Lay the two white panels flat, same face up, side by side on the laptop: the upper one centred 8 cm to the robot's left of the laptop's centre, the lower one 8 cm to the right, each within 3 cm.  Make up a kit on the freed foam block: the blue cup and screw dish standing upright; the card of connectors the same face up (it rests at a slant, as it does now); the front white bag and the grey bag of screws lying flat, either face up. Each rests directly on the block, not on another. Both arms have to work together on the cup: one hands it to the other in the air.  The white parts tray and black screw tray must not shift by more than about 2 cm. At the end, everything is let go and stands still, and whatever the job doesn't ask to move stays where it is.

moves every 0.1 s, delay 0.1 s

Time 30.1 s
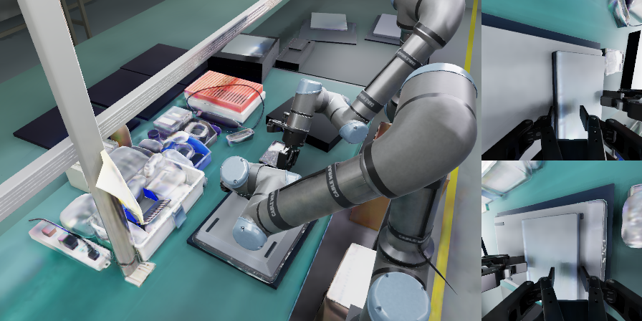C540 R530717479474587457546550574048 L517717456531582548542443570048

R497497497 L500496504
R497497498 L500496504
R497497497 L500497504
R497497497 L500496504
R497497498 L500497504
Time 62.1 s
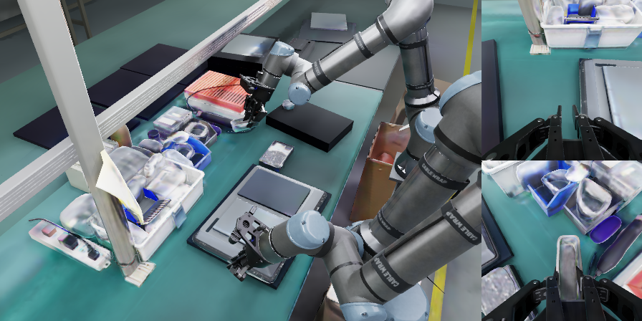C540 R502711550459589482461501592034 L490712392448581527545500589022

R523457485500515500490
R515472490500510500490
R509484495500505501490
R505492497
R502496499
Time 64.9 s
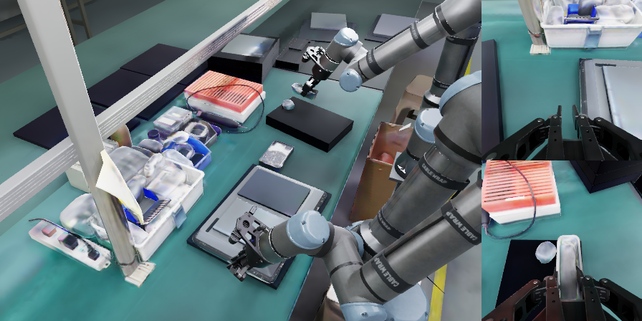C540 R564706599465589528563500578034 L490712392448581527545500589022

R505500503
R503500502
hold
hold
hold
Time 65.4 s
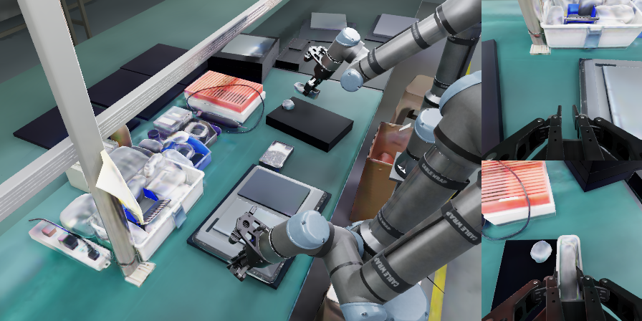C540 R566706600466589529565500576034 L490712392448581527545500589022

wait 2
R499503499
R499507499
R499512499
R499517499
R499520499
R499522499
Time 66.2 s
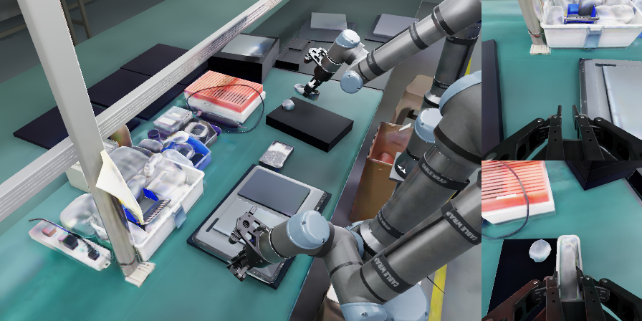C540 R566709600466589529565500576034 L490712392448581527545500589022

R499522499
R499523500
R499521500
R499520500
R499516500
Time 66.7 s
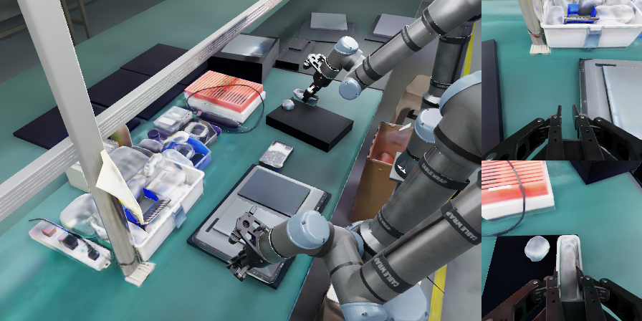C540 R566715600466589529565500576034 L490712392448581527545500589022

R500513499
R500509499
R500506499
R500503499500500500514
R499500500500500500514
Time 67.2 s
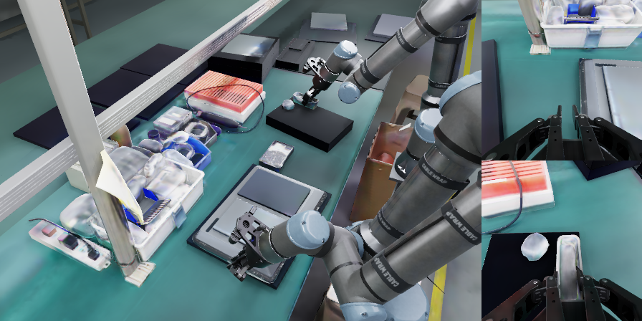C540 R566718600466589529565500576034 L490712392448581527545500589022

R499498500500500500514
R499496500500500500514
R500485500500500500514
R500475500
R504462496
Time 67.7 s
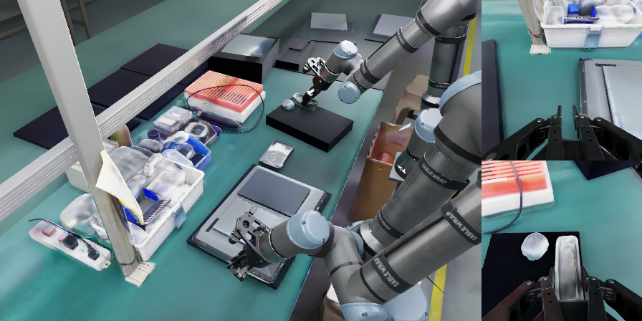C540 R566718600466589529565500576047 L490712392448581527545500589022

R508452493
R515448486500500500509
R521446481500500500509
R523451479500500500513
R524456479500500500513
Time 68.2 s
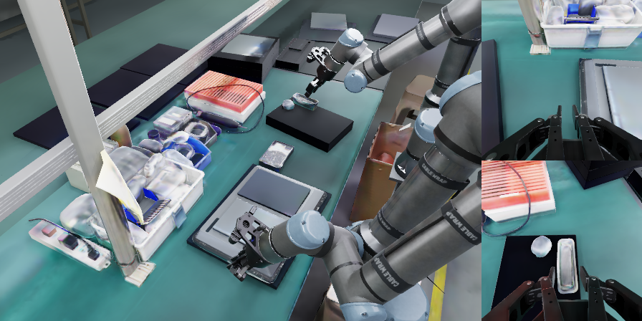C540 R569705598466589529565500576050 L490712392448581527545500589022

R519469484500500500508
R513480489
R507489494
R504494497
R502497498
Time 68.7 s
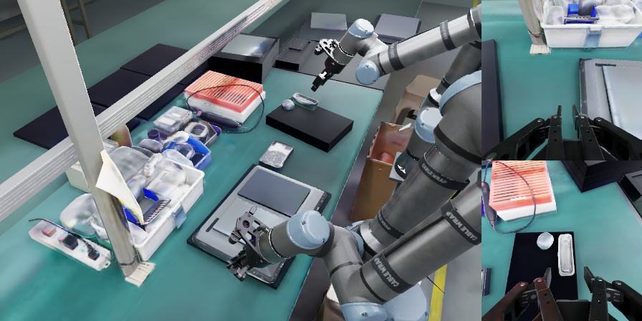C540 R574696593466589529565500576060 L490712392448581527545500589022

R501498499
hold
hold
hold
hold
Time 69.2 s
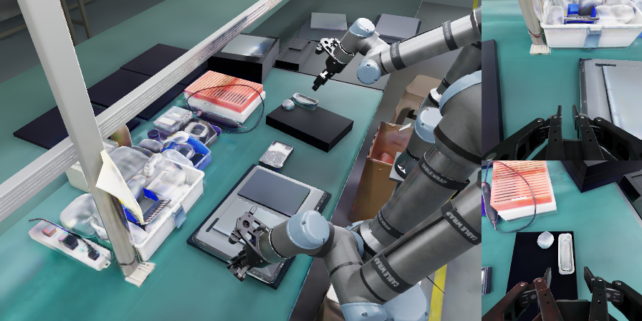C540 R575695593466589529565500576060 L490712392448581527545500589022

R491499500501497500500
R467495496502491500500
R429488488505482500500
R384481474508471500500
R397483475507474500500
R364481456509465500500
R395486463507473500500
